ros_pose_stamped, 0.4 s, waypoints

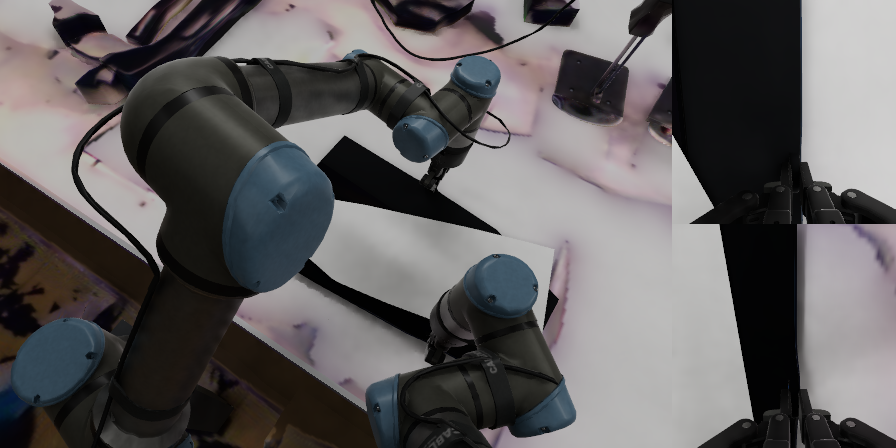R 354 -126 53, 0 0 -100, -100 -8 0, 9. L 661 27 33, 0 0 -100, 100 -8 0, 9. Camera 102 -45 822, 41 22 -89, 53 -84 3
right_pose: {position: {x: 0.3544, y: -0.1261, z: 0.0531}, orientation: {x: 0.735, y: -0.678, z: -0.001, w: 0.001}}
right_gripper: {position: 0.0090}
left_pose: {position: {x: 0.6614, y: 0.0273, z: 0.0328}, orientation: {x: -0.734, y: -0.679, z: 0.000, w: 0.002}}
left_gripper: {position: 0.0091}

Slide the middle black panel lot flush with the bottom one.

right_pose: {position: {x: 0.3545, y: -0.1259, z: 0.0530}, orientation: {x: 0.735, y: -0.678, z: -0.001, w: 0.001}}
right_gripper: {position: 0.0002}
left_pose: {position: {x: 0.6612, y: 0.0270, z: 0.0310}, orientation: {x: -0.734, y: -0.679, z: 0.000, w: 0.003}}
left_gripper: {position: 0.0029}
